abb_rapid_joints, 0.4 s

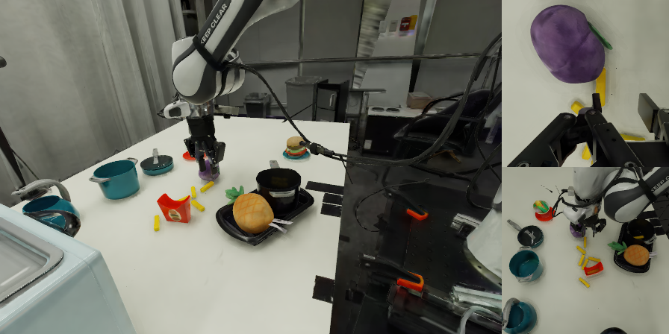R joints -3 42 7 -96 -5 137 -86, 669 39 70, -2 1 -100, -100 -3 2, 42. Camera 183 480 407, 53 -71 -47, -82 -57 -6
MoveAbsJ [-2.7,41.6,6.5,-96.4,-5.3,137.5,-85.7], vmax, fine, tool0;
g_MoveTo 41.9;

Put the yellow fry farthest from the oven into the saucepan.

MoveAbsJ [-2.6,44.3,6.7,-93.7,-6.5,138.2,-85.6], vmax, fine, tool0;
